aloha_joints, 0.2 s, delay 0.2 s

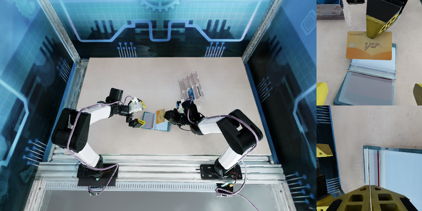R joints 33 96 30 32 -28 64, 280 -26 65, 36 79 -49, -7 -50 -86, 0. L joints -16 94 44 -9 55 53, 279 86 90, 5 -86 -51, -100 -7 1, 93. Camera -159 -6 953, 50 1 -87, 1 -100 -1
[-0.276, 1.640, 0.768, -0.164, 0.958, 0.931, 1.00, 0.578, 1.674, 0.526, 0.554, -0.482, 1.112, 0.00]

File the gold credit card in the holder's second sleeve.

[-0.276, 1.640, 0.768, -0.164, 0.958, 0.931, 1.00, 0.612, 1.782, 0.487, 0.953, -0.557, 1.260, 0.00]
